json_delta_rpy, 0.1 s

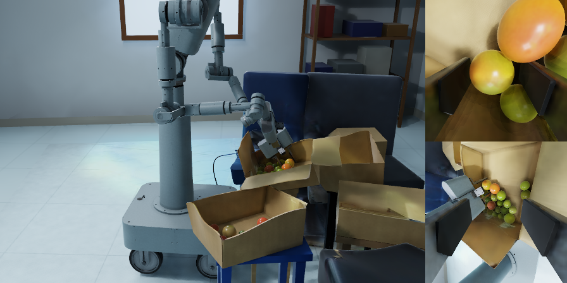R 458 -221 374, 26 61 -75, 11 -79 -61, 62. L 540 11 161, 54 5 -84, -80 -27 -53, 59. Base. Head -24 71. Camera 388 -2063 1027, -10 93 -34, 99 11 0

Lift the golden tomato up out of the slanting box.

{"right": {"position": {"x": 2.6, "y": 13.6, "z": 7.3}, "rotation": {"roll": 1.5, "pitch": -0.5, "yaw": 0.1}, "grip": 0.71}, "left": {"grip": 0.65}}
